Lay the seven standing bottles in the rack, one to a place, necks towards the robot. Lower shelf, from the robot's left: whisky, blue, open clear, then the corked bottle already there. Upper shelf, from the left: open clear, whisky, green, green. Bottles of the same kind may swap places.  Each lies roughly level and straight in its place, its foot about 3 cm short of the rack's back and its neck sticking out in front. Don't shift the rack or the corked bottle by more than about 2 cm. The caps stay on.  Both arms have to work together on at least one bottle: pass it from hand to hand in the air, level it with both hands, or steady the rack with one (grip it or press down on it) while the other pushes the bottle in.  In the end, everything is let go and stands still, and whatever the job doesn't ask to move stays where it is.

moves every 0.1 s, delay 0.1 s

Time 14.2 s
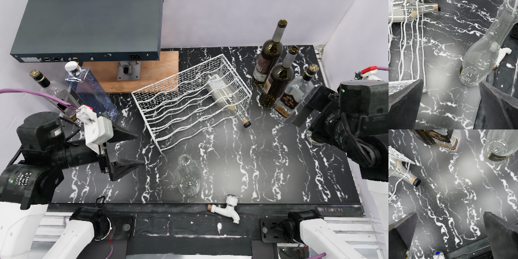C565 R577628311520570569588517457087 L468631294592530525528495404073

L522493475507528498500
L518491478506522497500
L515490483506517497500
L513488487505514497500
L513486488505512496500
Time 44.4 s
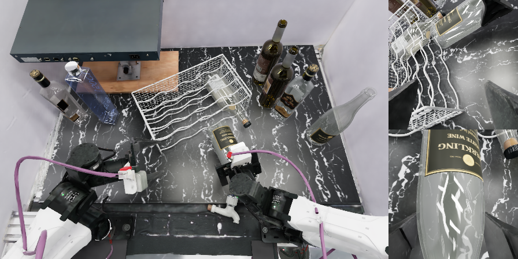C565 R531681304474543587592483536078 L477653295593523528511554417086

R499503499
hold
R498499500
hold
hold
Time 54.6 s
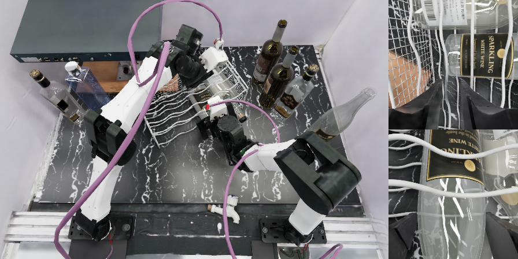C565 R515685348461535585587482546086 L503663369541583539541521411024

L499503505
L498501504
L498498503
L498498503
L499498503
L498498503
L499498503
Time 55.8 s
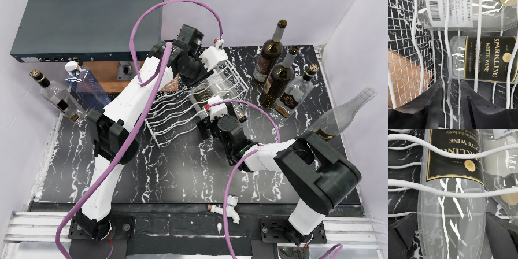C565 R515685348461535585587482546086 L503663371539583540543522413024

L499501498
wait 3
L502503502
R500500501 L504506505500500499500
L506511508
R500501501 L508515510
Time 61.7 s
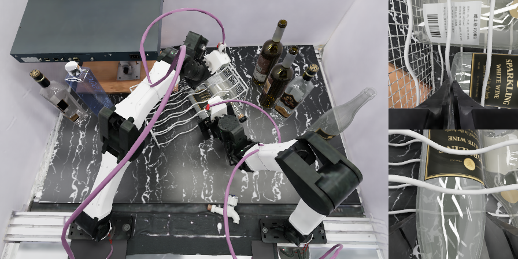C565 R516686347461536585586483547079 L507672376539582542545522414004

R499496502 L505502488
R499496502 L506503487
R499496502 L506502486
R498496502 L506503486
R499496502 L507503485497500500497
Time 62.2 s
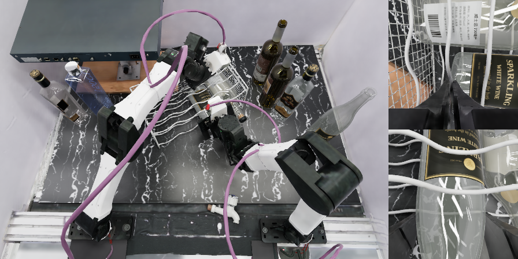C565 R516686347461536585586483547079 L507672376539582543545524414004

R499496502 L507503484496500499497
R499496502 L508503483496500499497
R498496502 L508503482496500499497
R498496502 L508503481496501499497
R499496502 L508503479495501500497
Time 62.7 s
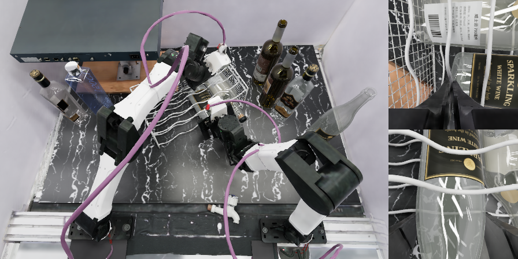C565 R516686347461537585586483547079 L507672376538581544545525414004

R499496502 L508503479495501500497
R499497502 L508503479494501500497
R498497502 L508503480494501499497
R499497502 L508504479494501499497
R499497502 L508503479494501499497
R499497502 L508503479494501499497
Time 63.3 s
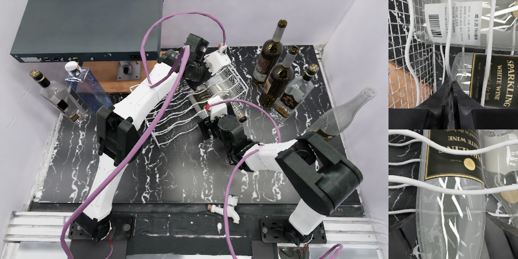C565 R516686347461537585586483547079 L507672376538581545545526415004

R498497501 L508503480494501499497
R498497501 L508503479494501499497
R499497502 L508503479494501499497
R499497502 L508503479494501499497
R499497502 L508503480494501499497
R498497501 L508503479494501499497
R499497502 L508503479494501499497
R499497502 L508503479494501499497
R500497502 L508504479494501499497
R499497501 L508504479494501499497
R500500500500500500490 L500500500500500500497
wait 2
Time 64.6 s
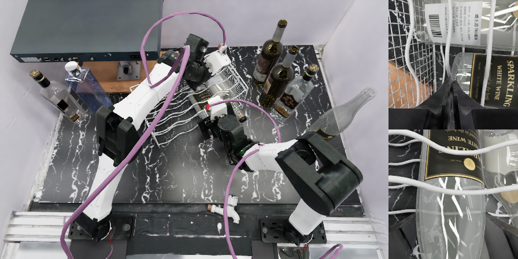C565 R516686347461537585586483547079 L507672376538581545545526415004

L502500498
R500497500 L503499496
R500494500 L504499494
R500493500 L505498492
R501491500 L506498490
R501492499 L506498490
R501492499 L507498487
R500492499 L508498485
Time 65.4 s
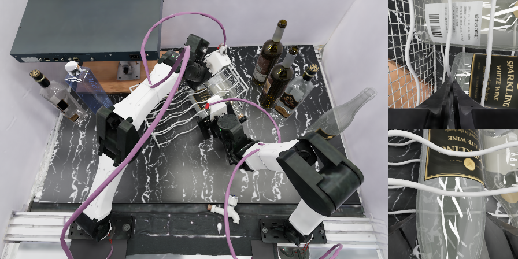C565 R516686347462538584586482547079 L507672376538581545545527415004

R500493500 L508498485
R500495500 L509498484
R500495500 L509498484
R500497500 L509498484497501498497
R500497500 L509498484497501498497
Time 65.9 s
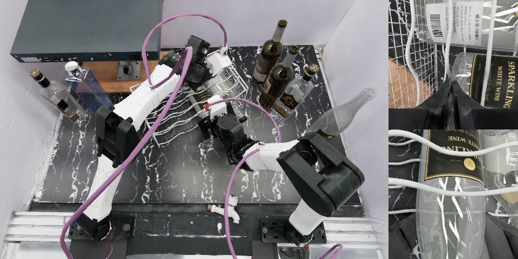C565 R516686347462538584586482547079 L507672376536580547546529416004

R500497500 L509498484497501498497
R500497500 L509498484497501498497
R500497500 L509498484497501498497
R500497500 L509498484497501498497
R500498500 L509498484497501498497
R500498500 L509498484497501498497
R500498500 L509498484497501498497
R500498500 L509498484497501498497
R500498500 L509498484497501498497
R500498500 L509498484497501498497
R500498500 L509498484497501498497
R500498500 L509498484497501498497
R500498500 L509498484497501497497
R500498500 L509498484496501497497
R500498500 L509498484496501497497
R500498500 L509498484496501498497
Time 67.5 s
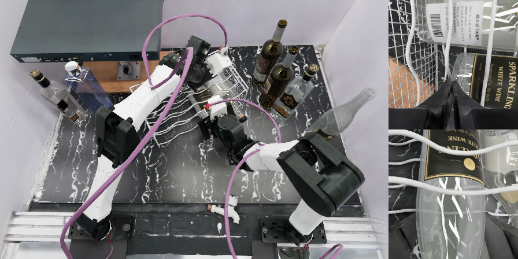C565 R516686347461538584586483547079 L507672376536580548546530416004

R499498500 L509498484496501498497
R499498501 L509498484496501497497
R499498501 L509498484496501497497
R500498501 L509498484496501498497
R499498501 L509498484496501498497
R499498501 L509498484496501497497
R499498501 L509498484496501497497
L509498484496501497497
R499498501 L509498484496501498497
L509498484496501498497
R499499502 L509498484496501497497
R498499503 L509498484496501497497
R497500504 L509498484496501497497
R496500506 L509498484496501498497
R494500508 L509498484496501498497
R493500511 L509498484496501497497
R491500513 L509498484496501497497
R491502515 L509498484496501497497
R491502516 L509498484496501497497
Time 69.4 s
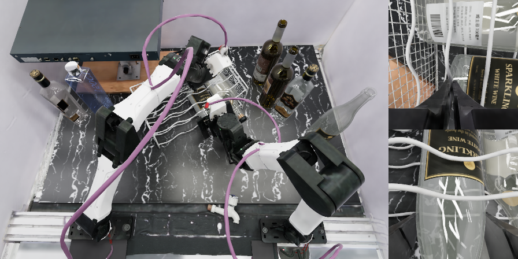C565 R515684348460537584586483548079 L507672376536580548546530416004

R490501518 L508498484496501498497
R492504517 L509498484496501498497
R494506516502501501490 L508498484496501498497
R497509513501501500490 L508498485496501498497
R498512510 L508498485496502498497
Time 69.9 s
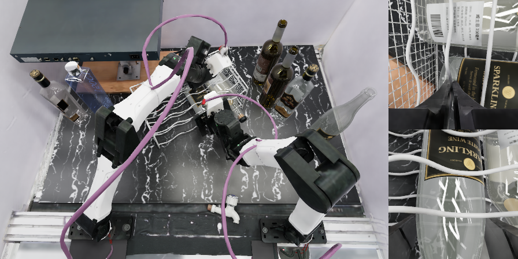C565 R513685350460537584586483549079 L507672376536580549546530416004

R501516507498501498490 L507498486496501498497
R501520504497501497490 L506499487496501498497
R501521503496501497490 L504499490496501498497
R501522502496501496490 L501499493497501498497
R501523502496501496490 L501499493497501498497
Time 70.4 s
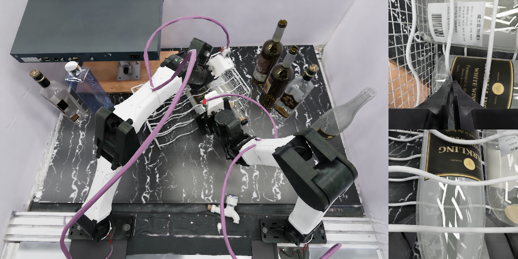C565 R513685351460537584586483548079 L508672374536580548546530416004

R501523502496501496490 L501499494497501498497
R501523502496501496490 L502498494497501498497
R500518504497501497490 L502498494497501498497
R499514506499501498490 L502498494497501498497
R498510506499500499490 L502498494497501498497
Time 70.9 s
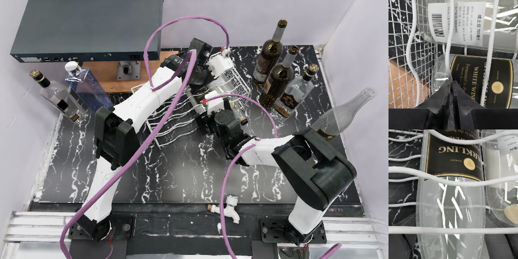C565 R513685352462536585587483546079 L508672374536580548546530416004

R496508505 L502498494497501499497
R496508505499499499514 L502498494497501499497
R496508505499499499510 L502498495497501499497
R496508505499499499509 L501498495497501499497
R497509504 L502498494497501499497
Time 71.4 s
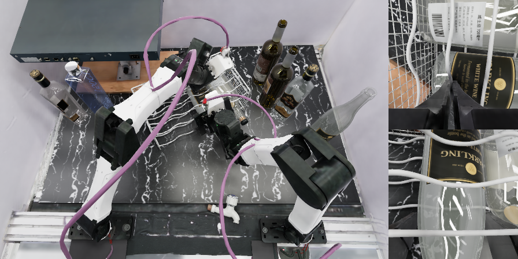C565 R513685352462535585587484546086 L508672374536580548546529416004

R497509504 L501498495497501499497
R497509504 L501498495497501499497
R497509504 L502498494497501499497
R497509504 L502498494497501499497
R497509504 L502498494497501499497
R497509504 L502498495497501499497
R497510504 L501498495497501499497
R497509504 L502498494497501499497
R497509504 L502498495497501499497
R497509504 L502498494497501499497
R497509504 L501498495497501499497
R497509504 L502498495497501499497
R497509504 L502498494497501499497
R497509504 L502498495497501499497
R497509504 L502498494497501499497
R497509504 L502498495497501499497
R499506502 L502498494497501499497
R501502500 L502498495497501499497
R503500497 L502498494497501499497
R505497494 L502498494497502499497
R507495491499499497500 L502498494497502499497
R508495488499499497500 L502498493497502499497
R510497484499498496500 L503498491497502499497
R511501480498498495500 L504498490497502499497
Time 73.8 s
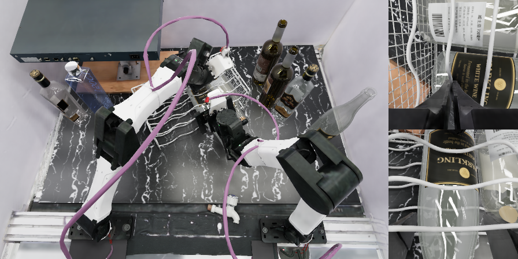C565 R514681351462533586588486544086 L508672374537580548546529416004

R513504475497498494500 L505498489498502499497
R515508471495498493500 L505498487
R518513467494498492500 L506498487
R520517464493498491500 L506498487
R521520463492499490500 L506498490
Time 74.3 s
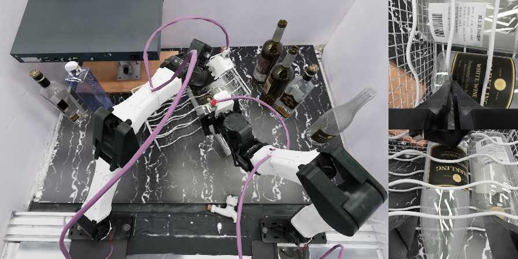C565 R517671345459526588588487545086 L509672371537580547547527416003

R521524464491499489500 L505498492
R520532468489500488500 L504498494
R522546469485501486500 L502498496
R523560470482501483500 L501498498
R521568473480501482500 L499498501
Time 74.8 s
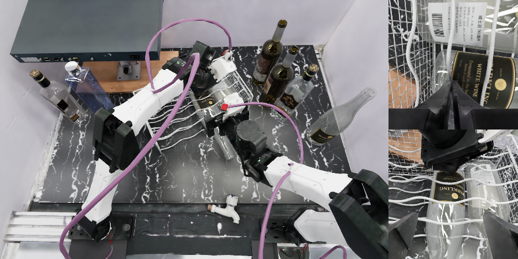C565 R519658339457513589589489545086 L511672368538581545545526415003

R519570476480501481500 L498498502
R517571479479501481500 L498498503
R517572479479501481500 L498498503
R517572479479501481500 L498499503
R517572479479501481500 L497499503
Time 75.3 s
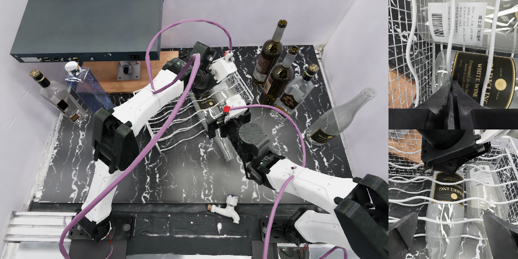C565 R520659338457514589589489545086 L511672368538581544545525414003

R517567478480501481500 L498499503
R516555480482501484500 L498499503
R515542482485501486500 L498499503
R515532483488501489500 L498499503
R514526483489500490500 L498499503
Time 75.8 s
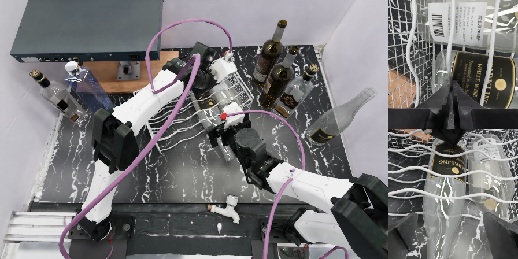C565 R522668334459525588588485545086 L511672368539581544545525414003

R513523484490500491500 L498499503
R511522487491500492500 L498499503
R510525488491500491500 L498499503
R510527489490500491500 L498499503
R509525490491500491500 L498499502
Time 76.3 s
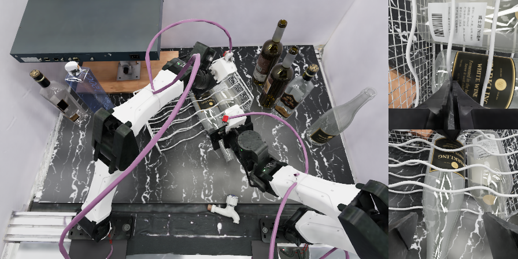C565 R523668332459526587588485546086 L511672368539581544545525414003

R509524491491500492500 L498499502
R509524491491500492500 L498499502
R508523491491501492500 L498499502
R507520492492501493500 L499499502
R506516494493500494500 L499499502
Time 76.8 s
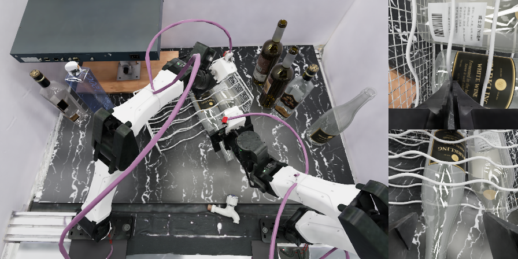C565 R524670331460530587587484546086 L511672368539581544545525414003

R505512496495500496500 L499499502
R503507498497500497500 L499499502
R501503500 L499499502
R500501501 L499499502
L499499502
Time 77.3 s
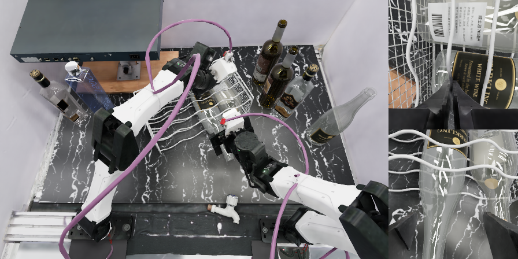C565 R525674329462537585587482547086 L511672368539581544545525414003

R499498502 L499499502
R499497502 L499499502
R499497501 L499499502
R498497501 L499499502
R498498501 L499499502
R498498501 L499499502
R499497501 L499499502
R498498501 L498499505
R499498501 L497500507
R498498501 L497500509
R499498501 L495500511
R499498501 L494500514
R499498501 L495500513
L496499513
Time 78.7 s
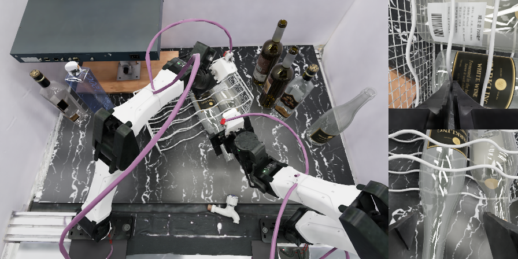C565 R525674329462536585587482547086 L511672368538581544544525414004

L496500512
L496499512
L496499512
L496500512
L497500512
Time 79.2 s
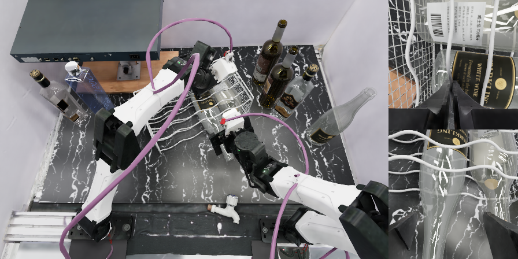C565 R525674329462536585587482547086 L511672368538582543544525414004

L497500512
L497499512502498499497
L497499511503498500497
L497499511503498500497
L497499510503497500497
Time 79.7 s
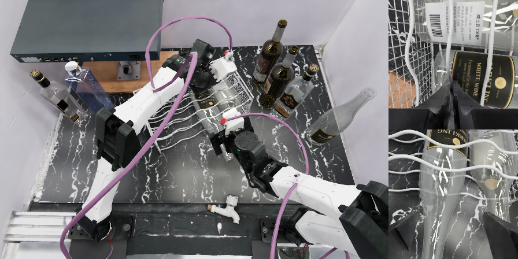C565 R525674329461536585587482547086 L511672368539582541542523412004

L498499509503497499497
L498500508503497499497
L498499508503497499497
L499499508503497499497
L499500507503498500497
L499500506503498500497
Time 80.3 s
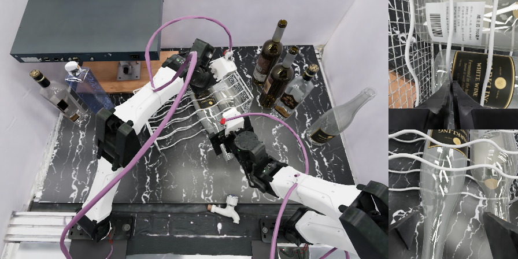C565 R525674329461536585587483547086 L511672369540582541543523413004

L499500504
L499500502
hold
hold
L499500498
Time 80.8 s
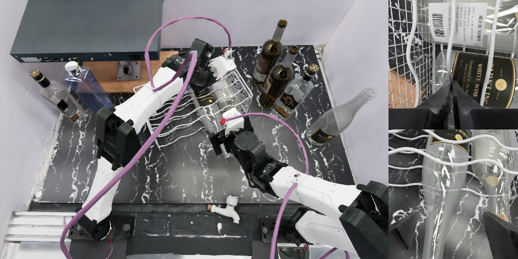C565 R525674329461536585587483547086 L511672371540581544544526414003

L499500497
L499500497
L499500497
L499500497
L499500497
L499500497
L499500497
L499500495498499500497
L500500494497499500497
L500501493496500499497
L500501491495500499497
L500501490493500499497
L500501488492500499497
L500501487493500499497
L501501486493500498497
L501501486493500499497
L500501486493499499497
L500501486493500499497
L500501486493500499497
L500501486493500499497
L500501486493500499497
L500501486493500499497
L500501486493500499497
L500501487493500499497
L499501488494500499497
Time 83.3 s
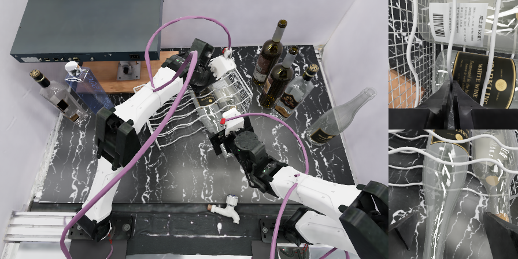C565 R525674329461536585587483547086 L511672371540580544545525414003

L500500489494500499497
L500501490495501500497
L501501491496501500497
L502501493498502500497
L503500496499503500497
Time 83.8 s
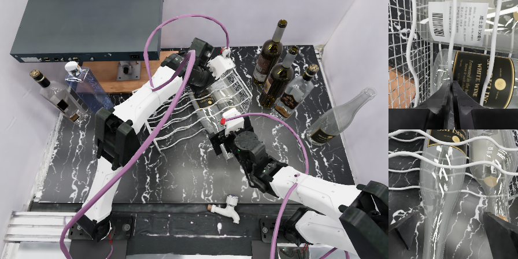C565 R525674329461536585587483547086 L510672369538582542548521415004

L503500497500503500497
L503500497500503500497
L503500498500503500497
L503500498500503500497
L503500498
L503500498
L503500498
L502500499
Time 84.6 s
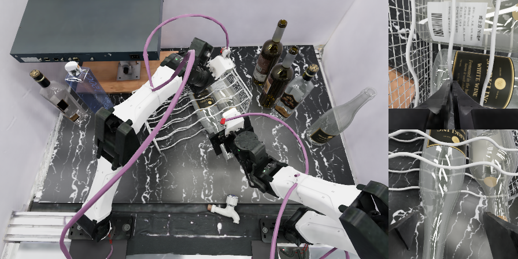C565 R525674329461536585587483547086 L509672369539582541547521414003

hold
hold
L499500504
L498500508
L498500511
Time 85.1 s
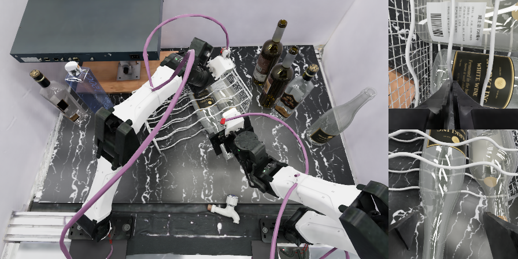C565 R525674329461536585587483547086 L509672368539583539546520413004

L499500515
L500500518504499499521
L501500518505499499521
L501500519506499499519
L501500523508498499500
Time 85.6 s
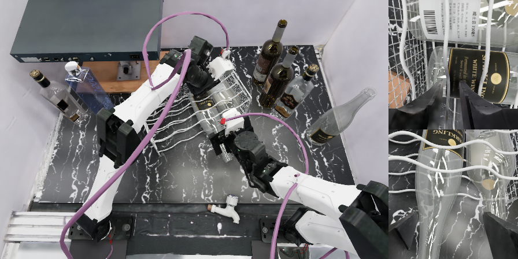C565 R525674329461536585587483547086 L509672365539586533544514411023

L502500526510498499500
L502500527510497499500
L502500527510497499500
L503500524510497499500
L503500518509497499500
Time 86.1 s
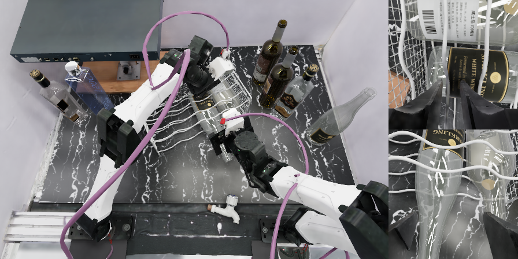C565 R525674329461536585587483547086 L509672366539586533543515411023

L504500511507498499500
L504502504504499499500
L503501501503499499500
L502501500
L501501499
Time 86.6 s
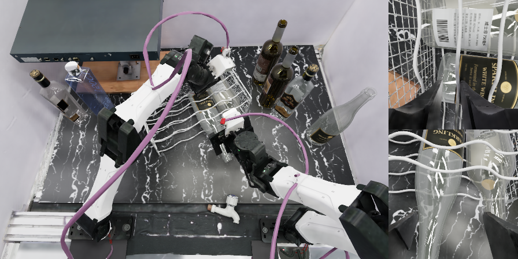C565 R525674329461536585587483547086 L510672370540583538545519412023

L501501498
L501501498
L501501498
L501501498
L501501498
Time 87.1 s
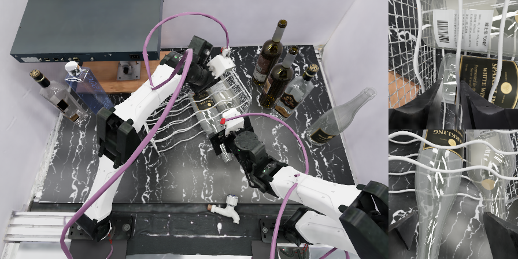C565 R525674329461536585587483547086 L510672370541583539545520413023

L501501498
hold
hold
R504501499499500500490 L497498496
R508501497497499499490 L495495492499499501500
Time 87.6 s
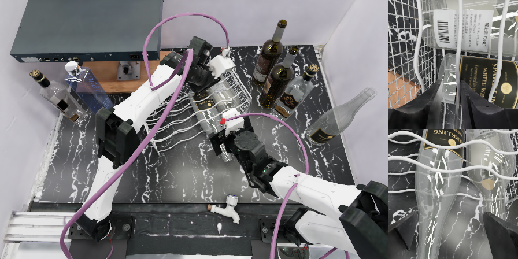C565 R525674329461536585587483547085 L510672370540582540545520413023

R520496497496500499492 L491486486
R532490497495502500500 L487477480
R541483497496503501500 L487470478498499500540
R544484495496503501500 L489463479499499499540
R542491492494502500500 L492457483501499497540
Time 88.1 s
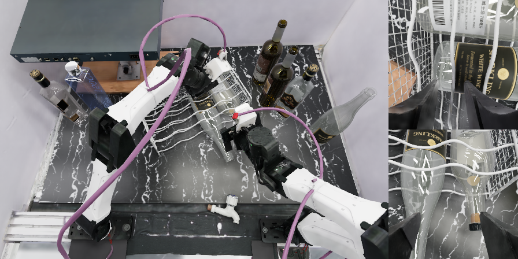C565 R536667330464536586589486543078 L505670365536585539546520413061

R542495490493502499500 L494458481502498495525
R540496488492502499500 L494461478503497494521
R540493489493502500500 L495465476503497494510
R539488489494503501500 L492464476505496491500
R539486489495503501500 L490462477507495489500
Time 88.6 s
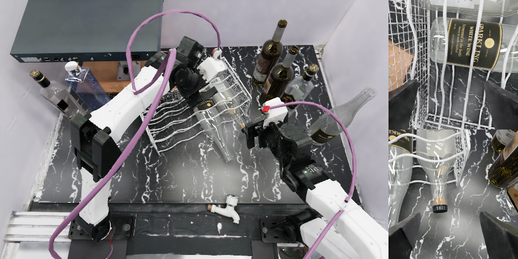C565 R552662329471538588593489536078 L500663357535585539549519415086

R538486487495503501500 L485462476507494487500
R537487486496502501500 L480460482509493486500
R536487485496502502500 L477461487510492485500
R534487484496502502500 L472465490510492485500
R533486484496502502500 L467469494509491485500
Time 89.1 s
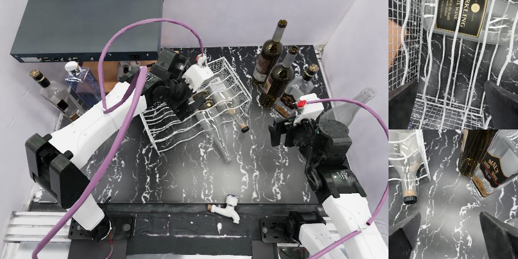C565 R570653325479539590596492526078 L490656345538581544556518419086

R532485483496502502500 L466472495509491485500
R532485483496503503500 L467473495510492485500
R519491486497500502500 L481476499508495487500
R517491486497500503500 L481476499509496487500
R519490485498500503500 L480477500509496487500
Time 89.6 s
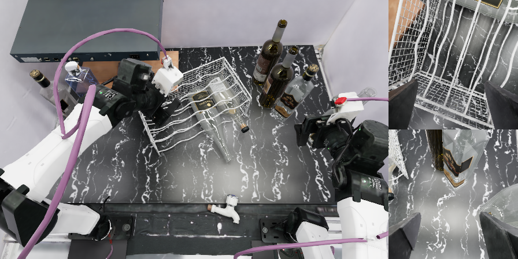C565 R585646321488539591599494515078 L474651340538575554568517429086

R529485483498503503500 L470481495509495486500
R522488487499502502500 L478479498508496488500
R518491489498501502500 L480476500510496488500
R520493489497501503500 L481477500511497488500
R529490488498504504500 L472483496510496487500
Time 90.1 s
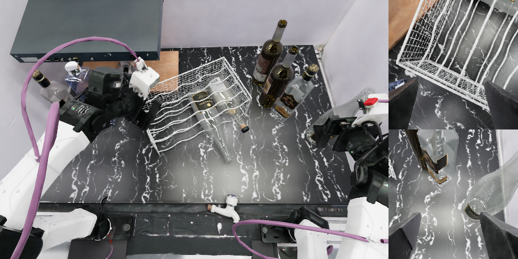C565 R596639316495539592600496507078 L462649336539567563576515437086

R526491490499504503500 L477482498509497489500
R521493493499502503500 L477478499511496488500
R520494497499502503500 L477477499513497488500
R526491498499504503500 L469482496512495487500
R523494501499504503500 L463480496514493487500
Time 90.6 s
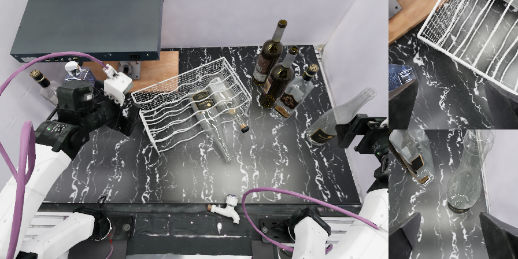C565 R610634313505539592600497495078 L446649332536559572585511448086

R514499503499502503500 L465477499515493487500
R507503505499500503500 L468478500515494488500
R503503504 L467478504515495489500
R502501503 L466479507516495489500
R501499502 L467479508516495490500
